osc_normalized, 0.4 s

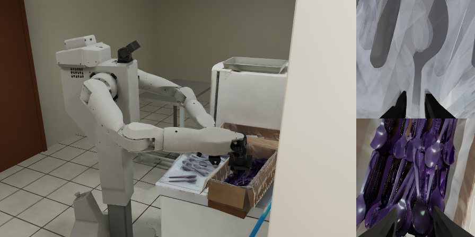R 749 -317 176, 13 42 -90, 99 -13 8, 42. L 611 19 18, 7 18 -98, 0 98 18, 20. Base. Head 6 55. Camera 686 -1645 917, -17 92 -34, 98 18 0

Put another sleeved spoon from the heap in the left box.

[0.000, 0.000, 0.000, 0.000, 0.000, 0.000, 0.06, 0.020, -0.006, 0.011, -0.008, -0.007, 0.000, 0.97, 0.000, 0.000, 0.000, 0.000, 0.000]
